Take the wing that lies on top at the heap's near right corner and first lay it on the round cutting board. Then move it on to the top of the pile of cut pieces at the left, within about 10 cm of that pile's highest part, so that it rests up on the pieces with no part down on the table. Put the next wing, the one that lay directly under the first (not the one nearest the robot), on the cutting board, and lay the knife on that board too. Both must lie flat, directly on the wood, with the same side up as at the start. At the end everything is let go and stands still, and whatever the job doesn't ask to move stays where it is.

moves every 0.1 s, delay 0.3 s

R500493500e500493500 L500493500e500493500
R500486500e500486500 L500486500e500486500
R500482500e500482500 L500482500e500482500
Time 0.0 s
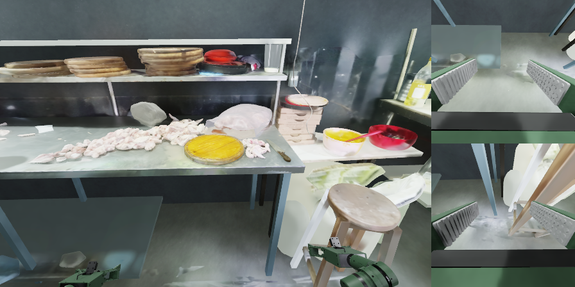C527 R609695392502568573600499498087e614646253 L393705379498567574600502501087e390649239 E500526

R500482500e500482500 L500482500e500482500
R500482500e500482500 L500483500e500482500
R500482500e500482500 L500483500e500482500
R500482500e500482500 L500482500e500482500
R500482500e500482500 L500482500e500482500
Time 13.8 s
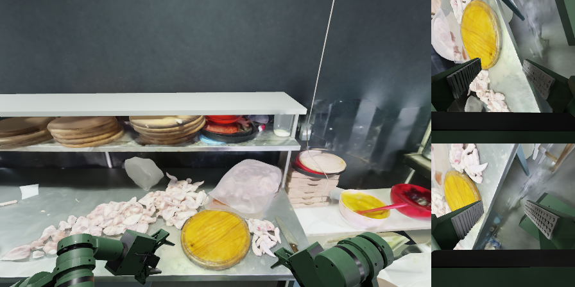C527 R549663339479590537545543421074e570639257 L461660358529582549458557430075e378629290 E500526

B518498501
B519498501
B519498501
B519498501
B519498501
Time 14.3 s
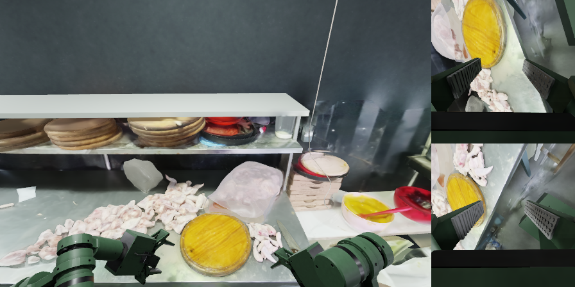C527 R549663339479590537545543421074e570639257 L461660358529582549458557430075e378629290 E500526

B519498501
B519498501
B519498501
B519498501
B519498501
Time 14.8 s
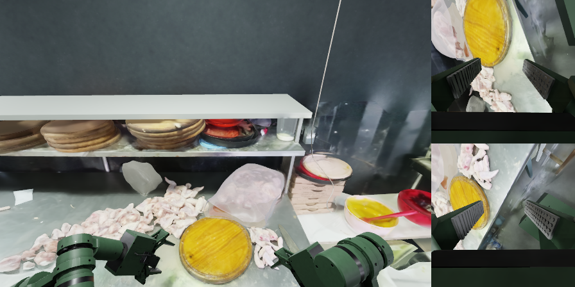C527 R549663339479590537545543421074e570639257 L461660358529582549458557430075e378629290 E500526

B519498501
B519498501
B518498501
B518498501
B518498501
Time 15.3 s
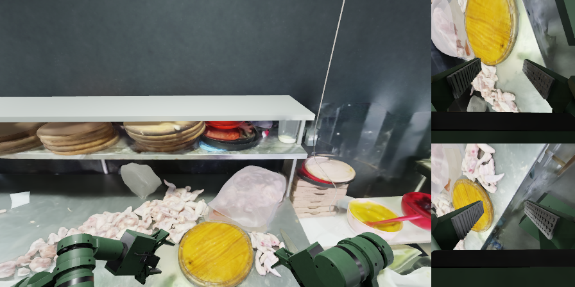C527 R549663339479590537545543421074e570639257 L461660358529582549458557430075e378629290 E500526

B519498501
B519498501
B519498501
B519498501
B519498501
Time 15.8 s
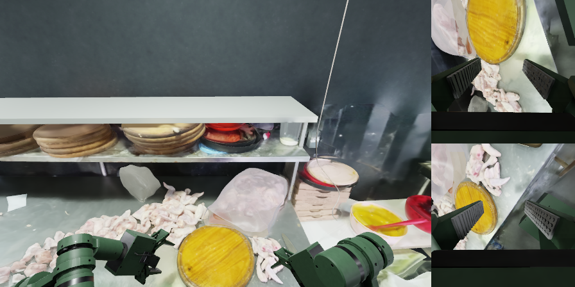C527 R549663339479590537545543421074e570639257 L461660358529582549458557430075e378629290 E500526

B519498501
B519498501
B519498501
B519498501
B519498501
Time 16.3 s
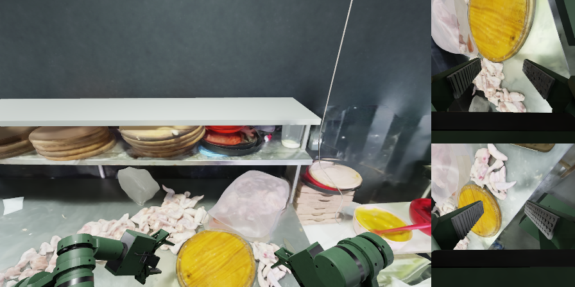C527 R549663339479590537545543421074e570639257 L461660358529582549458557430075e378629290 E500526

B519498501
B518498501
B518498501
B518498501
B519498501
